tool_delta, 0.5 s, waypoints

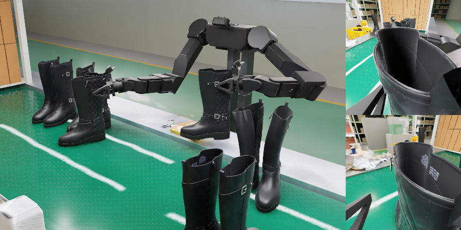R -377 531 1797, -96 14 -24, -25 0 97, 100. L 214 466 1677, -91 15 39, 39 0 92, 53. Base. Camera 769, 0 34 94, 100 0 0

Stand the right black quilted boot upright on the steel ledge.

R498502501500499500497 L500500500500500500459 B500500500
